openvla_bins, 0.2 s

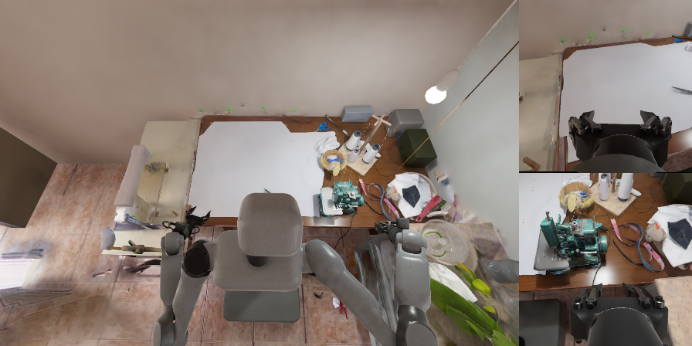R 608 261 1160, 11 0 99, 99 3 -11, 40. L -318 204 1289, 26 -43 86, 96 23 -17, 89. Camera 1427, -2 -47 -88

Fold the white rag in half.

155 143 111 114 138 138 114 128 128 128 128 128 128 255
